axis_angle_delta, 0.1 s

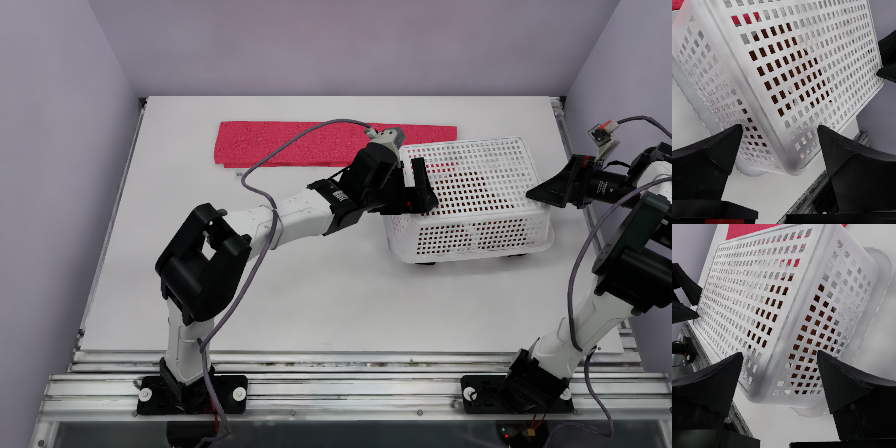R 370 -382 154, 56 74 -39, 44 -66 -61, 83. L 350 -122 152, 53 -65 -54, -34 -75 57, 83. Camera -166 32 953, 50 0 -87, 0 -100 0

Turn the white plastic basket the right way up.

right position: -1.1 2.8 3.7; rotation: 0.79 0.61 0.12 6.4
left position: -0.9 -0.9 4.8; rotation: -0.91 0.04 -0.41 5.2
